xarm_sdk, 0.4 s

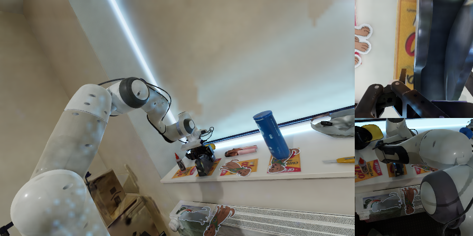R 646 199 31, 0 0 -100, -25 97 0, 79. Camera 44 -459 400, 64 77 -4, 67 -59 -45
arm.set_servo_cartesian([645.7, 199.1, 30.8, -179.9, -0.2, -165.3])
arm.set_gripper_position(771)

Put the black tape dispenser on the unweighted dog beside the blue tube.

arm.set_servo_cartesian([644.1, 198.3, 32.8, -180.1, -0.4, -165.3])
arm.set_gripper_position(132)
